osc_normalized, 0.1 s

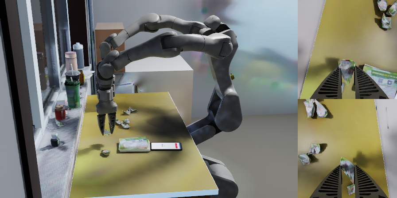R 599 -238 79, 1 6 -100, 99 -14 0, 37. L 593 239 74, 2 -5 -100, -95 -30 0, 38. Camera 531 1788 811, -9 -93 -34, -100 10 0

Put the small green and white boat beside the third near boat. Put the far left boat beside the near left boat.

[0.006, -0.029, -0.014, 0.006, 0.002, -0.040, 0.38, 0.004, 0.014, -0.012, 0.002, 0.000, 0.013, 0.38]
